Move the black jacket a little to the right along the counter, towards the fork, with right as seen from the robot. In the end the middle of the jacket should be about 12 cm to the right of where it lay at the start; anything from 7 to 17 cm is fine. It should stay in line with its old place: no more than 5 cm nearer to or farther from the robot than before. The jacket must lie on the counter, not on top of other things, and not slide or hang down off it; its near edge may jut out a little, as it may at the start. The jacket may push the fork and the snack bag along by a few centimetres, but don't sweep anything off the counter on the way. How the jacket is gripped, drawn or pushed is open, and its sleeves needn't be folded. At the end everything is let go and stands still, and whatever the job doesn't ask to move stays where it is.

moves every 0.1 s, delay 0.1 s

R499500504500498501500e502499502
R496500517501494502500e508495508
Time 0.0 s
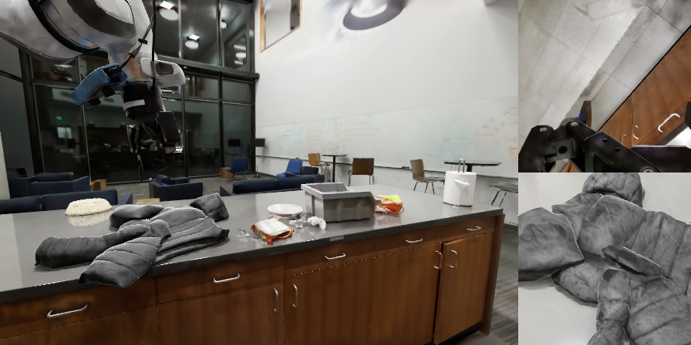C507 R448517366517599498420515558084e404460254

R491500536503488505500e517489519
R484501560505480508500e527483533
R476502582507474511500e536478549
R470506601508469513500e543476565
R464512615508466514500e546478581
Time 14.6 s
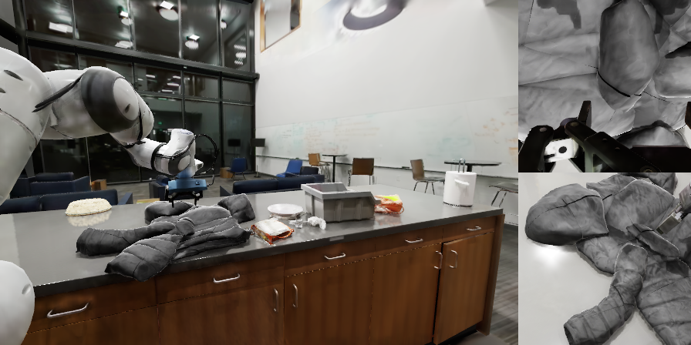C507 R417570488484591539407499464084e419484348

hold
hold
hold
hold
hold
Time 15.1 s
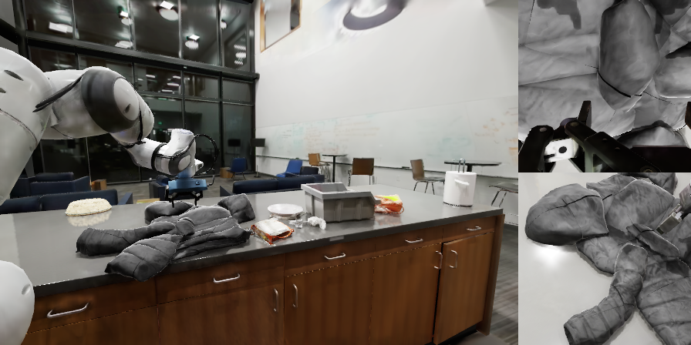C507 R417570488484591539407499464084e419484348

hold
hold
hold
hold
hold
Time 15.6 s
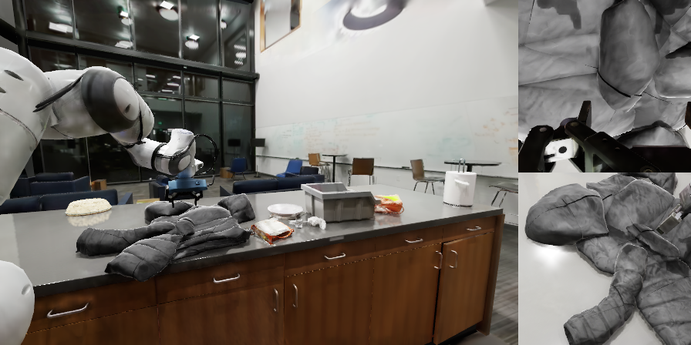C507 R417570488484591539407499464084e419484348

done
